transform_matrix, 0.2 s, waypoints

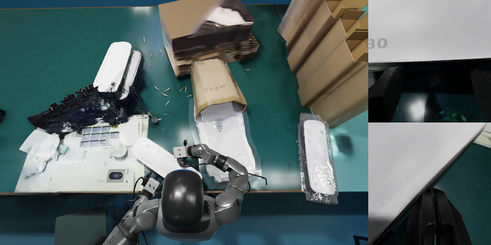R 260 57 71, 5 77 -63, 96 13 23, 0. L 156 137 52, 82 -39 -42, -49 -85 -19, 65. Camera 7 -2 1007, 42 1 -91, -1 -100 -1
right matrix: -0.258 0.965 0.049 0.260 0.624 0.128 0.771 0.057 0.738 0.229 -0.635 0.071; gripper: 0.000
left matrix: 0.283 -0.495 0.822 0.156 -0.363 -0.848 -0.386 0.137 0.888 -0.189 -0.419 0.052; gripper: 0.065

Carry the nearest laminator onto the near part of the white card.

right matrix: -0.379 0.908 -0.177 0.216 0.509 0.365 0.780 0.095 0.773 0.206 -0.601 0.082; gripper: 0.002
left matrix: 0.173 -0.372 0.912 0.144 -0.269 -0.909 -0.319 0.125 0.947 -0.191 -0.257 0.082
